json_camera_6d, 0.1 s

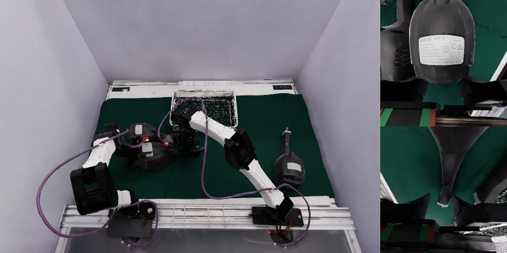R 17 118 1029, -10 73 67, -28 -67 69, 62. L -240 150 992, 56 28 78, 21 86 -46, 73. Camera 964, -4 -54 -84
{"right": {"position": [0.017, 0.118, 1.029], "rotation": [-0.954, 0.124, -0.273, -0.284, -0.669, 0.687], "gripper": 0.062}, "left": {"position": [-0.240, 0.150, 0.992], "rotation": [0.801, -0.425, -0.422, 0.211, 0.860, -0.464], "gripper": 0.073}}

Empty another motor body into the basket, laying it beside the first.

{"right": {"position": [0.036, 0.095, 1.002], "rotation": [-0.965, 0.135, -0.225, -0.256, -0.680, 0.688], "gripper": 0.086}, "left": {"position": [-0.241, 0.168, 0.992], "rotation": [0.807, -0.454, -0.377, 0.220, 0.824, -0.522], "gripper": 0.032}}
